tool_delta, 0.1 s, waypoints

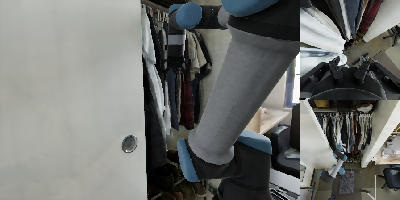R 118 -16 706, -2 97 25, 100 3 -3, 71. Camera 403, 0 11 99, 100 3 0

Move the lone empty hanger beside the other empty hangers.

R552535404502531491483
